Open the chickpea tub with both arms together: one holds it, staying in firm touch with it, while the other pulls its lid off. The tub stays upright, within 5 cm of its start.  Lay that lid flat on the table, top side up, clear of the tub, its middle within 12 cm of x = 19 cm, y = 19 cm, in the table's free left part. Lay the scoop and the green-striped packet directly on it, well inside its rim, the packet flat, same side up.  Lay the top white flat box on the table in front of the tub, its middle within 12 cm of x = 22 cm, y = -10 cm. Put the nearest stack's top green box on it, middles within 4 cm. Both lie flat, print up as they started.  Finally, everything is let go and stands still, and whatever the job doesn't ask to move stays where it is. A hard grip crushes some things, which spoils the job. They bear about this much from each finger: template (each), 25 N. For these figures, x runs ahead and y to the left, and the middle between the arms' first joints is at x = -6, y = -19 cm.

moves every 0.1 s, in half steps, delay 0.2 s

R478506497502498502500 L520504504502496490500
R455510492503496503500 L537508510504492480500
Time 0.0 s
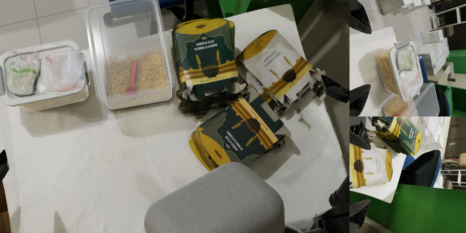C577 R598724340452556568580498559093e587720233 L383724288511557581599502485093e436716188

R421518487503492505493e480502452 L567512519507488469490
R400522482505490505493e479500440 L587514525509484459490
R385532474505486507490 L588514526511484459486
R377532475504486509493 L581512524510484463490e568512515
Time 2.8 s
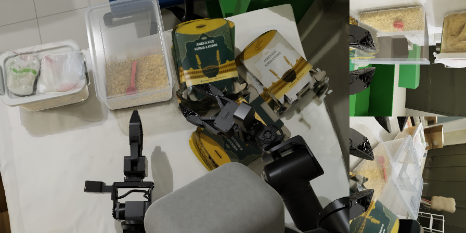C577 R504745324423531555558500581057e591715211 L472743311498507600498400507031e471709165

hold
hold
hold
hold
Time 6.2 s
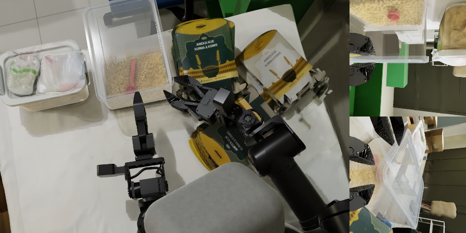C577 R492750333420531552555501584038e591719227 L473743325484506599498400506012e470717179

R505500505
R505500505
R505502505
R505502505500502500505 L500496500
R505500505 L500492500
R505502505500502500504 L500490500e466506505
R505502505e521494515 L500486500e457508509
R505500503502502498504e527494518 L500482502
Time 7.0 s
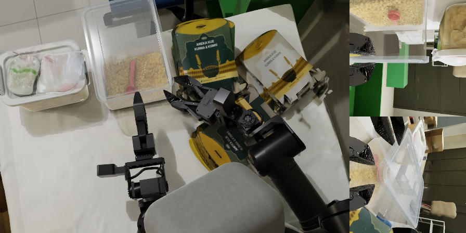C577 R492750333420531552555501584037e591719227 L473742325484507598497400506012e469717179

R503500503 L499478504
R502500502500500500504 L495476503
L495474505e462506516
L492476507500498500490e452510522
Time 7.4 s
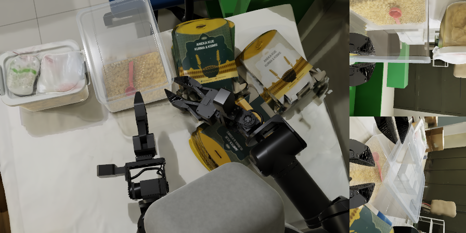C577 R492750333421531553555500583032e594718229 L473740325485507599498400507012e464718180

Re512496511 L497476512498500500490
R498498500500500500490e514496511 L495468511504498501490
R498498498500498500494 L494460509512498503490e473506519
R497498497500498500493 L494458507516498502490e467506521
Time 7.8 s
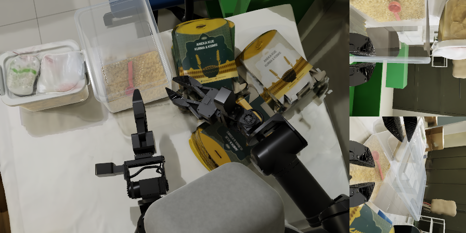C577 R493750334421531553556500583028e595718230 L473736325484508598498400507012e458719182

R497500497 L498456508516502503490
R497500497 L499474506510500502490
L495488505
L497494505
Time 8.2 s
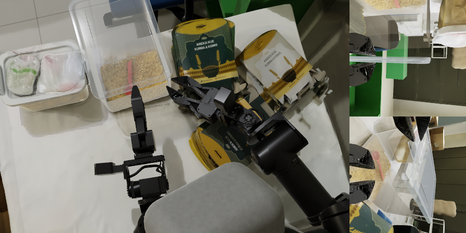C577 R493750334421531553556500583021e596718231 L472729326483499599499400499012e454719184

L495492505
L495492505
L495492505
L495494503
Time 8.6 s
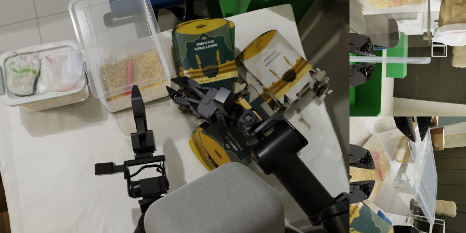C577 R493750334421531553555500583020e596717231 L473729326483498599499400498012e455719185

L496496501
L498498502
hold
hold
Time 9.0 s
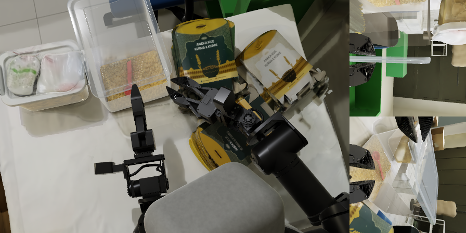C577 R493750334421531553555500583020e596717231 L472728326483498598499400498012e454719185

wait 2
R507496495500500500529 L477500495500504500490
R517494489500500500529 L453500490502506500490
R528486484500502500523 L426502463502508502490
R537478482500502500509 L421506441502510502490
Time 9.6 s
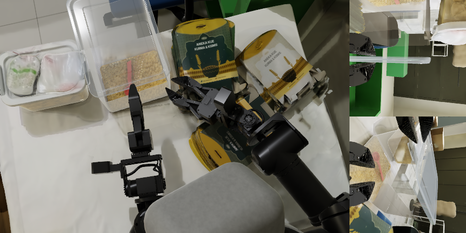C577 R493750333421531552555500583034e597717230 L469728326484497599498400497012e451718183

R551464474 L426510408500506502490
R566458470498502498500 L441510387498504502490
R583460477493510492494 L452516377496506501490
R593464488489516485494 L449514378496506501490
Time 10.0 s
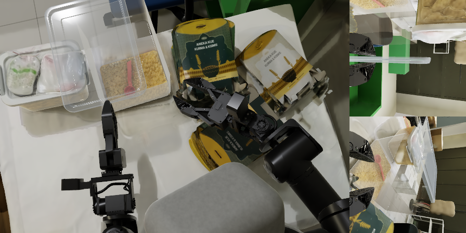C577 R501744328421531553555501583049e603714225 L454728312488495599499400495012e435709171

R604466501486524480484 L447514378496506501490e454392422
R612466511482528478487e501494478 L449514378498506502490e461390434
R611470515482528478482e484508497 L443518377
R606464520486528479487 L447518378494504501490
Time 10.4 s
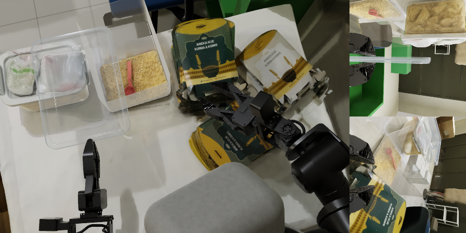C577 R520739325433546558566503575039e611709218 L443730287492495600498400495012e423689155

R614476530486524480485 L449518378494506501490
R622482540487520485490 L449516378496506501490
R631498546489516487489 L447526378493506503490e492422482
R631506546489514487493 L447532380491506502490e502440484
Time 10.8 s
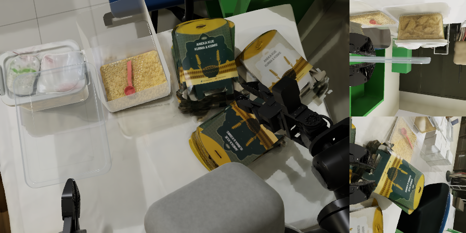C577 R543736327451564559578502563021e609710222 L432731263494495600498400495012e415668148

R634516542485514486492 L445554389491502502490
R630514543486512489495 L451576399489500502490
R622514540488512489495 L463598418487500501490
R610512533488510489500 L472608434485500501490
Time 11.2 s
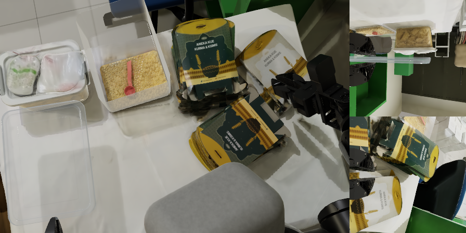C577 R568739335462574555583501556009e616706230 L422739240497498600499400498012e415659146

R579508524492508492495 L478592452489500502490
R558504517495506495500 L484574462492500500490
R529502508e519480506 L491556477492500500490e518534500
R515498505 L496544489492500500490e519526498
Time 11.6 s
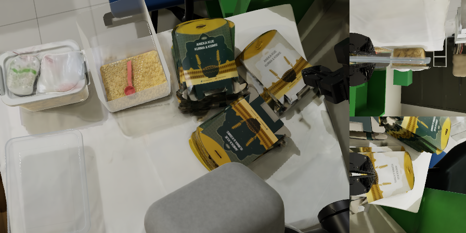C577 R587741340469580551586500551000e624700236 L416758227497506600500400506012e416668148

R508500502 L497536495488500499490
R506500501 L498534500484500498490
R506500501 L500526498478500499507
R505498503 L501524496469500499500
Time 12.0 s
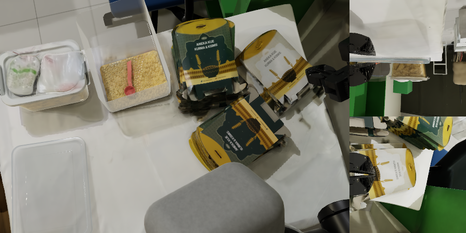C577 R589742341470581551586500551000e626698236 L415767225498514599501401514012e418671148

R503498503e512488501 L501522494466500498514
Re514484501 L501518496468500497500
R504500499 L503514497474500498500
L503512497476500499496e490468500
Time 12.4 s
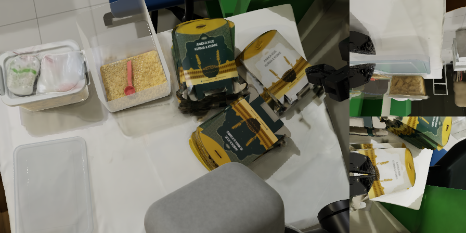C577 R589741341470581551586500551000e627697236 L415772225497534594500406534018e414665148

L503508497486500499494
L500500498496500499495
L501502496
L501502496
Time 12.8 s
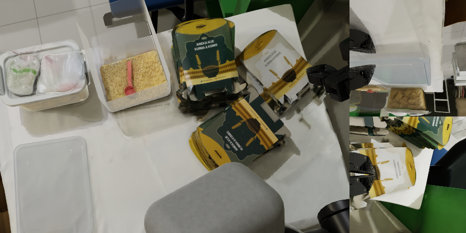C577 R589741341470581551586500550000e627696236 L415774225498546589500411546020e412659148

L501502496
L503502497
L503502497
hold
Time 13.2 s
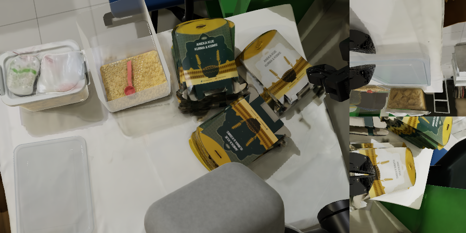C577 R589741341470581551586500551000e627696236 L415774225497546589499411546019e412659148

hold
hold
L500498498500500500506
L501496496500500500506
L501496478500500500505
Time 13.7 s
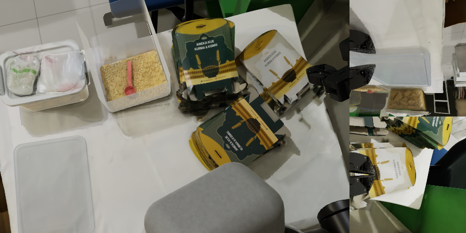C577 R589741341470581551586500550000e627696236 L415774225498547588499412547019e412659148

L499496459
L498480463
L498460479
L489438530500506510500
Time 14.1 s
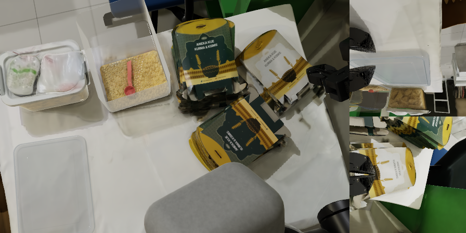C577 R589741341470581551586500550000e627696236 L415772220498546589499411546024e412656148

L483430568498510520500
L480432606498518528495e495458503
L479444620497522534495e495478505
L469444630498520536492
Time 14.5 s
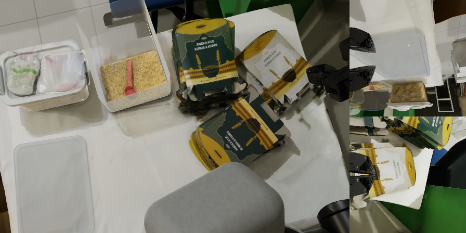C577 R589741341470581551586500550000e627696236 L413762227498549587510413549024e410647149

L473446631496522536494
L477446632498522536493
L477444632498522536495e471514528
L479446631496526536494e468518534
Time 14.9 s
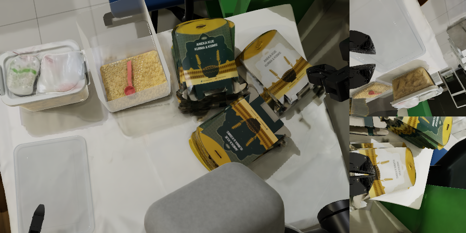C577 R589741341470581551586500550000e627696236 L408753252498553584539423550017e406644153

L474444636496528538495
L476450634489534541500
L478454634483540541500
L472454635480542543500
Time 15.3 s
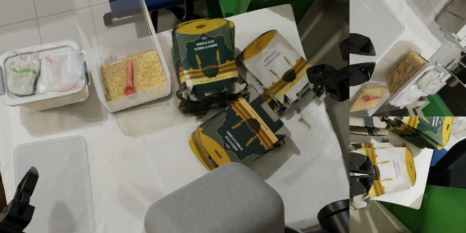C577 R589741341470581551586500550000e627696236 L403745276499560580567440545010e398647162

L470454637482544543500
L472454635483542541500
L470454633481540541500
L477458620484536535500
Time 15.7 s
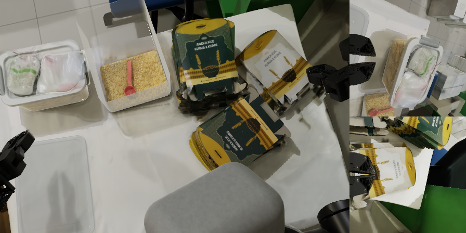C577 R589741341470581551586500550000e627696236 L399740300503574567592471528009e388649183

L478462606487530530500
L484474572491520521491
L490478553495512513491
L494490525497506505495
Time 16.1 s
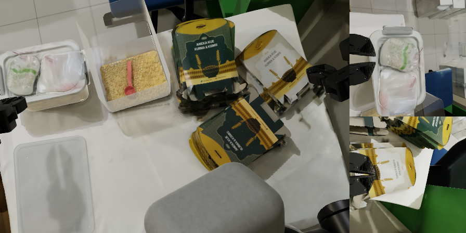C577 R589741341470581551586500550000e627696236 L395734321500583556600496506007e384650209

L499492512
L495496503
L496496501
L498496502
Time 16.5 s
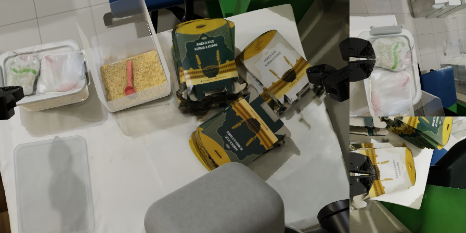C577 R589741341470581551586500550000e627696236 L394733326499584555600500502000e384650216

L498496502
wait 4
L498502520498500502500
L495506542494500501500
L497510571488500499500
L491514586484500500500
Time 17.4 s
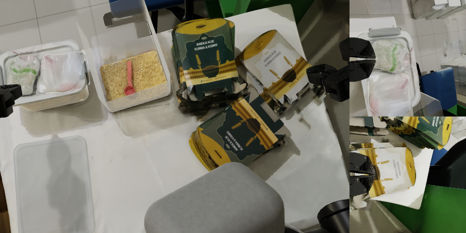C577 R589741341470581551586500550000e627696236 L393733328499584554600500502000e385649220

L492512590484500500500
L491512586485500501500
L491518570489500502500
L490526553491498502500
